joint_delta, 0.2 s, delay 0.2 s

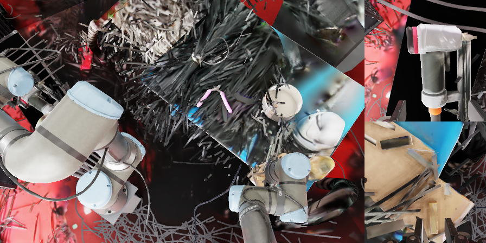R joints -61 -89 -138 -42 91 98, 379 -205 542, 0 0 -100, -93 -36 0, 30. L joints -1 -90 -118 -63 91 2, 138 711 640, 0 0 -100, 100 -5 0, 76. Camera 78 -17 1697, 26 17 -95, 54 -84 0

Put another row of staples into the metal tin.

R500464484551500485501 L500500500500500500499
